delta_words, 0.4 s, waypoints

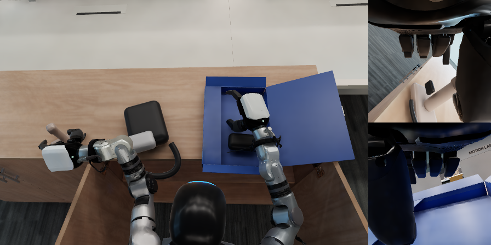R 114 801 484, -48 70 53, 2 61 -79, 90, tips 0 -76 196, 1 -179 207, 12 -114 113, 30 -118 109, 54 -128 112. L -460 753 361, -51 49 71, -85 -15 -51, 68, tips -12 80 196, -13 152 204, -9 106 114, 9 110 112, 30 124 107. Camera 1751, -5 88 47, 100 6 0

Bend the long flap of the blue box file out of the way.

R right 0 tipaway 0 close 1t500500500i500500500 L left 2 up 10 away 1 tipnear 1 tipleft 1 open 8i500500500
